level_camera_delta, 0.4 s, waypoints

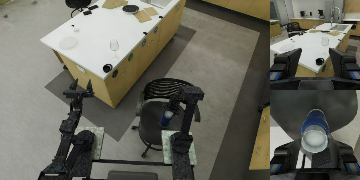R 289 1150 446, 0 100 -2, 84 -1 -55, 65. L -306 700 480, 2 -6 100, 100 5 -2, 69. Camera 1112, 0 86 51, 100 0 0

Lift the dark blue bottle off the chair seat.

R487365502500467502459 L510507504499503500500
